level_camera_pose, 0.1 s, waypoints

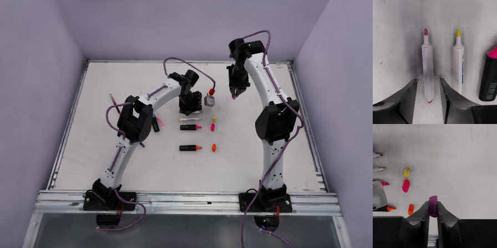R 202 777 567, 1 98 20, 100 -1 0, 11. L 10 931 579, 35 93 5, -2 6 -100, 32. Camera 954, 0 88 48, 100 0 0
R550694392501598520600499500011 L502733395535593505498506400032

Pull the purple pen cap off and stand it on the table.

R550694392501598521600499499000 L503731395535594505499506400033
